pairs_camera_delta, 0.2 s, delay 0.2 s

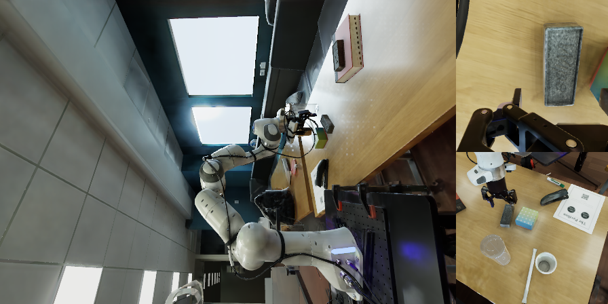R 481 -166 1225, 99 -10 8, 2 75 67, 88. Camera 514, -100 1 4

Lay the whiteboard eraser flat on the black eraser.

position x=-6 y=+13 z=+0 rotation rx=-2.0 ry=+0.9 rz=+0.0 grip=-1
